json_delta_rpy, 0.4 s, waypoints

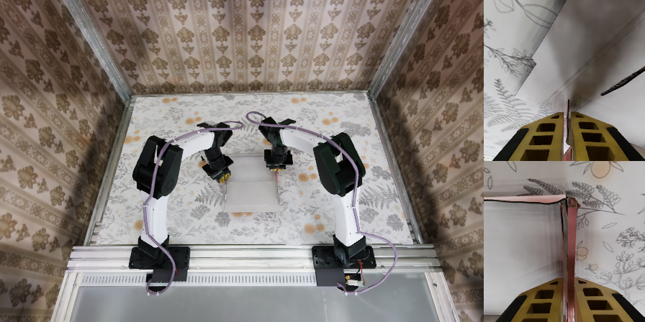R 334 -106 22, -1 0 -100, 0 -100 0, 5. L 289 102 21, -22 -16 -96, 61 -79 -1, 1. Camera -169 0 946, 50 3 -86, 0 -100 -3

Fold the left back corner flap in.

{"right": {"rotation": {"roll": 0.1, "pitch": 0.0, "yaw": 0.0}, "grip": 0.01}, "left": {"position": {"x": 2.2, "y": -5.6, "z": 0.0}, "rotation": {"roll": 0.4, "pitch": -0.6, "yaw": -22.7}, "grip": 0.00}}
